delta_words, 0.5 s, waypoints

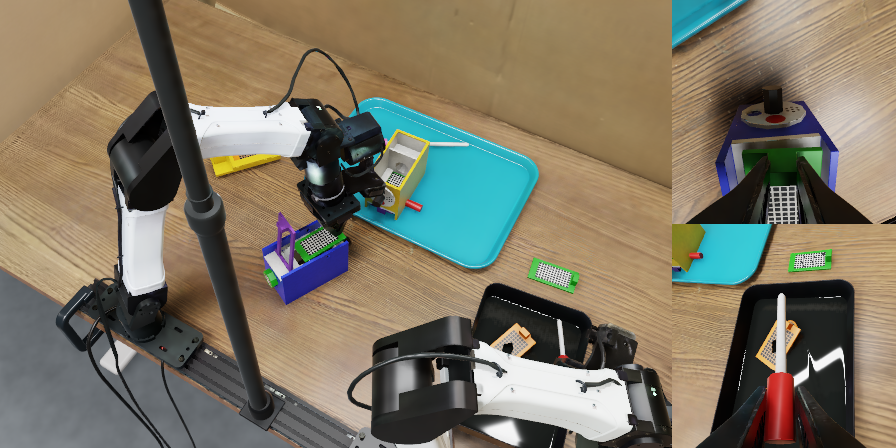R 311 886 357, 1 69 73, 93 27 -27, 15. L -10 958 648, 11 99 -6, 53 -11 -84, 15. Camera 1067, -1 83 56, 100 1 0

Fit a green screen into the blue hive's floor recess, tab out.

R right 0 tipaway 0 close 15 L left 4 down 4 near 3 tipleft 1 close 15
